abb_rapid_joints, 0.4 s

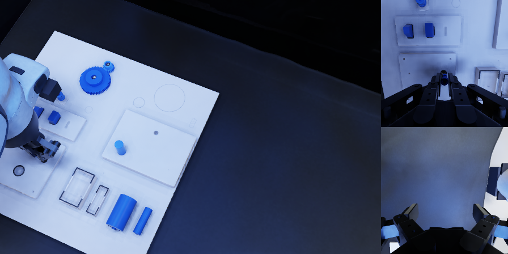R joints 0 -41 0 -154 0 111 44, 322 -254 298, -3 0 -100, -100 0 3, 85. L joints 1 -2 13 -163 3 161 -30, 354 331 64, 0 1 -100, -8 -100 0, 12. Camera 196 -13 787, 37 13 -92, 33 -94 0
T_ROB_R: MoveAbsJ [-0.1,-40.6,-0.4,-153.8,-0.2,111.4,44.4], vmax, fine, tool0;
T_ROB_R: g_MoveTo 84.9;
T_ROB_L: MoveAbsJ [0.7,-1.5,12.5,-162.7,2.6,161.2,-29.6], vmax, fine, tool0;
T_ROB_L: g_MoveTo 11.9;

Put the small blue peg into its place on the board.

T_ROB_L: MoveAbsJ [0.8,-0.7,12.6,-162.6,0.0,161.8,-27.8], vmax, fine, tool0;
T_ROB_L: g_MoveTo 0.0;
